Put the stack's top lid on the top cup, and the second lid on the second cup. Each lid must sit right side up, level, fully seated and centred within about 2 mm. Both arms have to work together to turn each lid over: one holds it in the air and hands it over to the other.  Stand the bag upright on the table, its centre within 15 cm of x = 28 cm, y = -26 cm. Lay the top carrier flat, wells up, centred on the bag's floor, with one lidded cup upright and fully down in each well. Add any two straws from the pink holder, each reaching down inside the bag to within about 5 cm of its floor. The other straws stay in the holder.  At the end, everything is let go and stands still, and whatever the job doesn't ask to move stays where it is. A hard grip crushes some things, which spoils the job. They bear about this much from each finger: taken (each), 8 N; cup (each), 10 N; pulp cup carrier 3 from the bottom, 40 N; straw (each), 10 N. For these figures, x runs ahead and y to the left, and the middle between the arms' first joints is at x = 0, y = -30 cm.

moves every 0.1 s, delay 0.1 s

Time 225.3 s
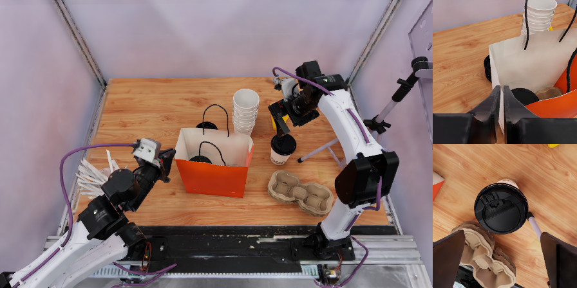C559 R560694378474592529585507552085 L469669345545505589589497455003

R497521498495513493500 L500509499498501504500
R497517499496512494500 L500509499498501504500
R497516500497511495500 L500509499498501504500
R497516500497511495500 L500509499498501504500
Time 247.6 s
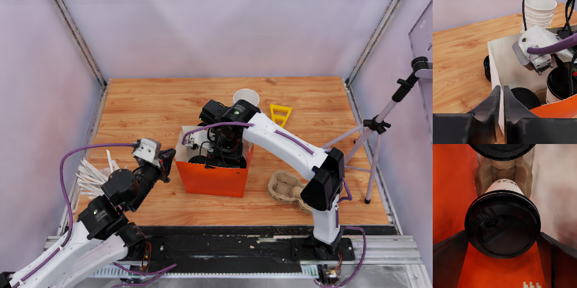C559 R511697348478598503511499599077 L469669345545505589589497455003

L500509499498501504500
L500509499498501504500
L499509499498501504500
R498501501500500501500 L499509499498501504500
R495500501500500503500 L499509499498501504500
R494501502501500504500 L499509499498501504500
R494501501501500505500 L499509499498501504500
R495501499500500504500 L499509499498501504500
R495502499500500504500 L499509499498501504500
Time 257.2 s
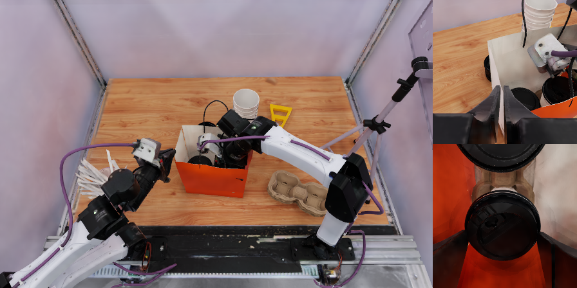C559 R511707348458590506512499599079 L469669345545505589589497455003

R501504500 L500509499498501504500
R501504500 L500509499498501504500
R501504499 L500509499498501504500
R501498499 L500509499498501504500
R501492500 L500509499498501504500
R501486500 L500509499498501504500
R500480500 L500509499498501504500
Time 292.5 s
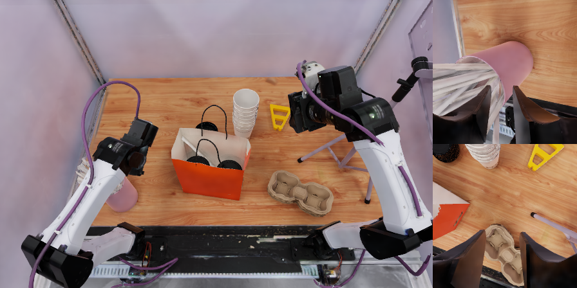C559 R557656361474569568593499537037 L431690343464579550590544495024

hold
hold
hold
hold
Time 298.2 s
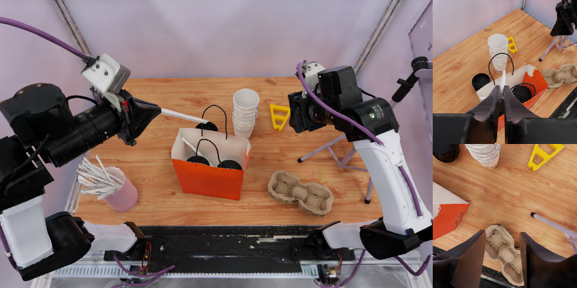C559 R557656361474569568593499537037 L472605332568517572573501431004

L506491496503504497500
L505493497502503498500
L503496498
L500497498
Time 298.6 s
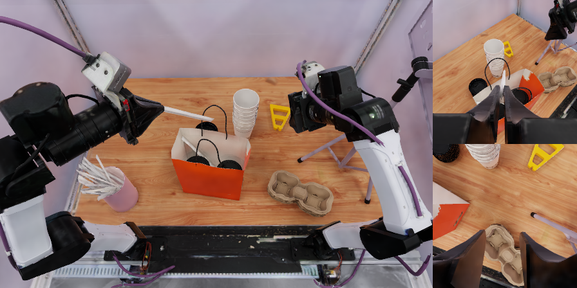C559 R557656361474569568593499537037 L474604332570514570570500429004

L498497498
L499499499
hold
L498499499
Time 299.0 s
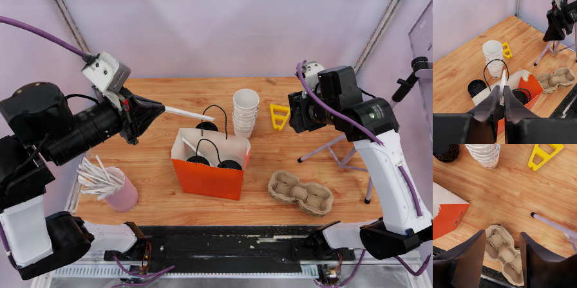C559 R557656361474569568593499537037 L475603332571514569570500428004

hold
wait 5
L502508504497500503500
L506516508495499506500
L513526513491500509500
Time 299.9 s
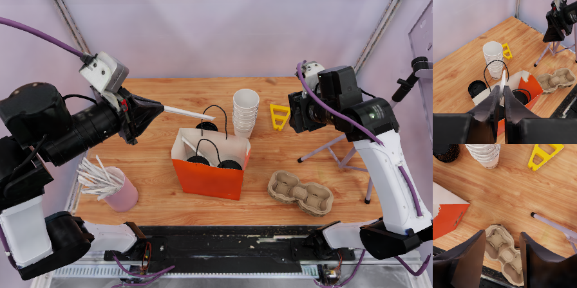C559 R557656361474569568593499537037 L474603331571513569570500428004

L522537519487502513500
L523539521486501513500
L522540522485504513500
L518539523485506511500
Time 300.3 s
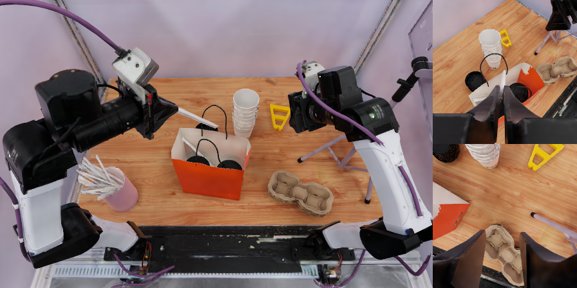C559 R557656361474569568593499537037 L483613339570530565568500427004

L512533520487506509500
L511531519488508507500
L513532520488508506500
L511533524489507506500
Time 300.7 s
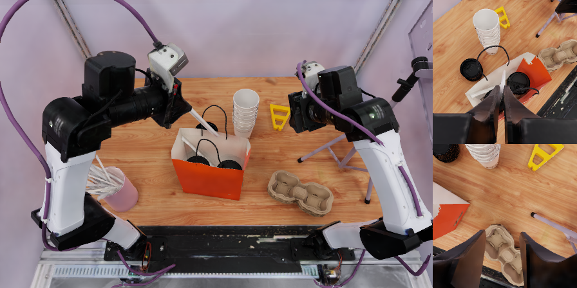C559 R557656361474569568593499537037 L486622347569543558566497425004

L512536525490507506500
L514541526490508506500
L514539525492507506500
L513539524495507503500
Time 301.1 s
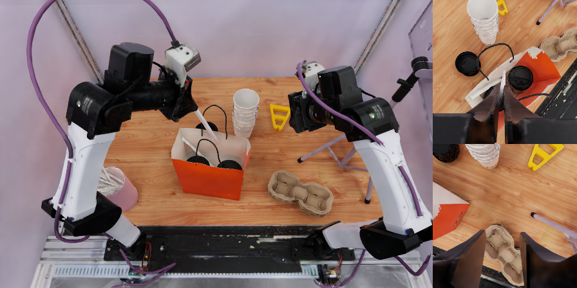C559 R557656361474569568593499537037 L489632355568553550563494422004

L511541522498507501500
L506531515499506499500
L502524510502506496500
L499519506505506494500
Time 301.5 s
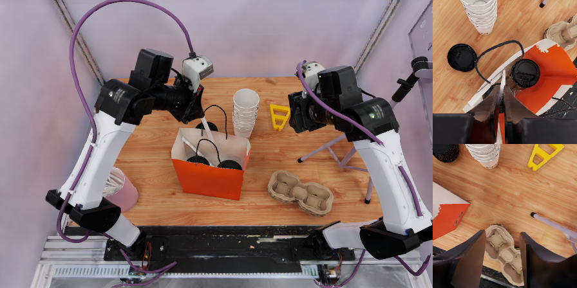C559 R557656361474569568593499537037 L492646361568559544559492420004

L496530503504505495500
L496536503503504495500
L499523504503503495500
L499524505503502495500
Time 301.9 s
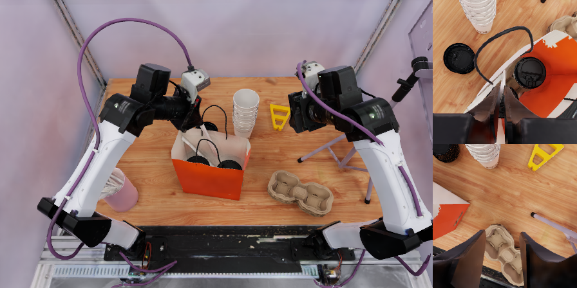C559 R557656361474569568593499537037 L490659361570558541557491418004

L499524504503502495500
L497523501501501497500
L497522501
L498518501
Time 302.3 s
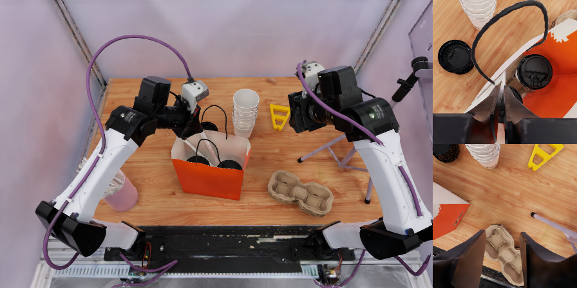C559 R557656361474569568593499537037 L490666362571557542556491418004

L497518499
L497517499500500498500
L497513499
L497514498
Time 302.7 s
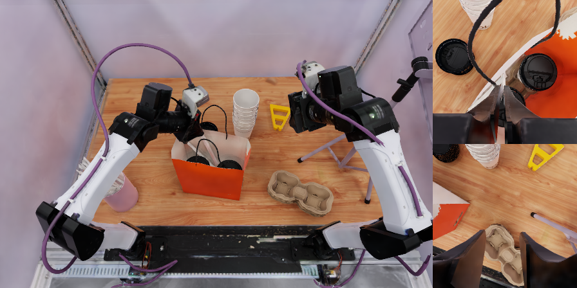C559 R557656361474569568593499537037 L490671362571556542556491417004

L497512498
L497511497499500499500
L496510496
L496511496498500499500
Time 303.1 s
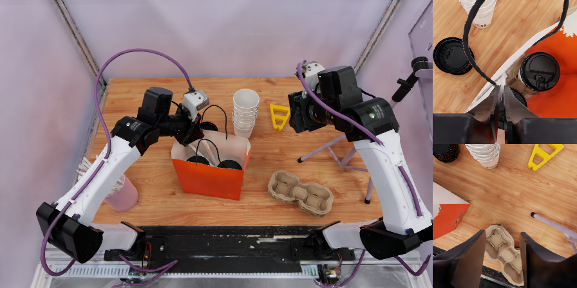C559 R557656361474569568593499537037 L490674362571556542556491417004

L495512495
L496512495497500500500
L496509495
L496507496
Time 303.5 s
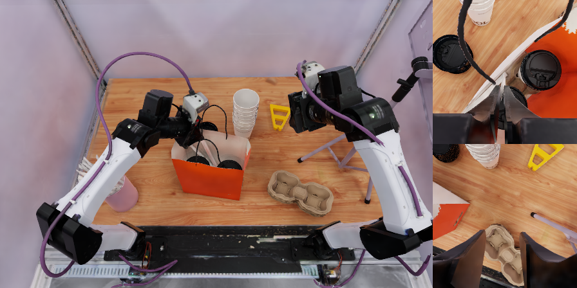C559 R557656361474569568593499537037 L489676361571557542556491417004

L496506496
L496506496
L496506496
L496506496
L496506496
L498504497
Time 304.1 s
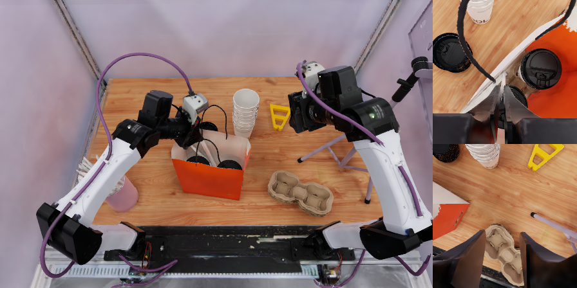C559 R557656361474569568593499537037 L489677361571557541556490418004

L499501497
hold
hold
hold
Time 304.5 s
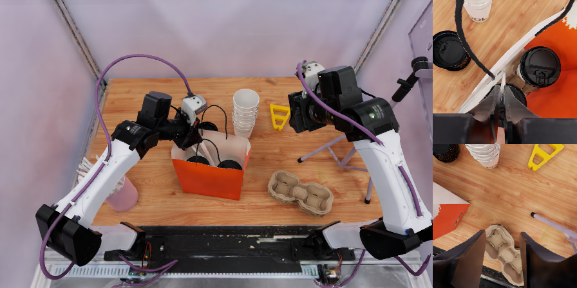C559 R557656361474569568593499537037 L489677360571557541556489418004

hold
hold
L500501500500500500512
L500501500500500500512
L500501500500500500510
